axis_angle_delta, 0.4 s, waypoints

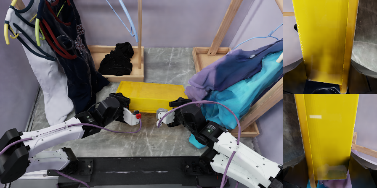R 244 -184 157, 76 35 -54, 59 -3 81, 64. L 267 87 155, 69 -48 -54, -59 6 -81, 66. Camera -181 -4 963, 52 -1 -86, 0 -100 1

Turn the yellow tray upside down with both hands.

right position: -3.8 0.0 -4.1; rotation: 0.64 -0.26 -0.73 2.3; gripper: 6.1
left position: -3.4 0.6 -4.3; rotation: -0.47 -0.10 0.88 3.4; gripper: 6.4
